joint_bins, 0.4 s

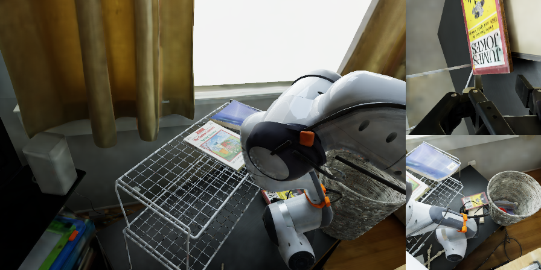R joints 32 80 -18 -115 -141 122 116, 490 -78 60, 79 -37 -49, -44 22 -87, 45. Camera 11 445 870, 74 -31 -60, -34 -94 7

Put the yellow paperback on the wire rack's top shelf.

123 139 128 146 135 136 123 131
